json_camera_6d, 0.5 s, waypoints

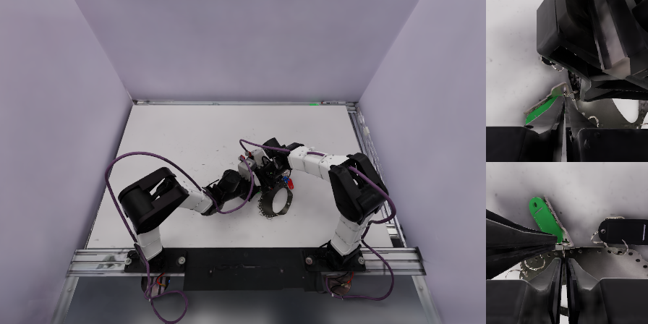R 86 110 897, -42 47 78, 65 -44 61, 2. L 55 105 897, 73 -21 65, 68 34 -65, 3. Camera 854, 0 -52 -86
{"right": {"position": [0.086, 0.110, 0.897], "rotation": [-0.632, -0.766, 0.121, 0.655, -0.444, 0.612], "gripper": 0.002}, "left": {"position": [0.055, 0.105, 0.897], "rotation": [0.084, -0.916, -0.392, 0.681, 0.340, -0.648], "gripper": 0.003}}

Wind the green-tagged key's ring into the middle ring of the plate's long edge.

{"right": {"position": [0.084, 0.107, 0.898], "rotation": [-0.629, -0.770, 0.106, 0.655, -0.451, 0.607], "gripper": 0.000}, "left": {"position": [0.056, 0.103, 0.896], "rotation": [0.080, -0.914, -0.397, 0.676, 0.342, -0.652], "gripper": 0.000}}
